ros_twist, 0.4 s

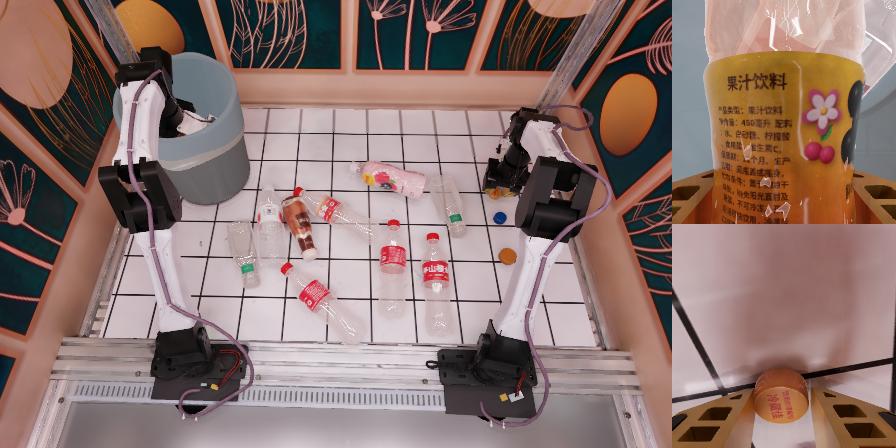R 444 -397 17, 0 0 -100, -22 -98 0, 29. L 506 405 148, 27 11 -96, -94 25 -24, 55. Camera -154 1 903, 48 2 -87, 3 -100 -1

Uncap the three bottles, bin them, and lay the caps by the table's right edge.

right_twist: {linear: {x: 0.001, y: 0.000, z: 0.000}, angular: {x: 0.00, y: 0.00, z: 0.00}}
right_gripper: {position: 0.026}
left_twist: {linear: {x: 0.001, y: 0.000, z: 0.000}, angular: {x: 0.00, y: 0.00, z: 0.00}}
left_gripper: {position: 0.052}
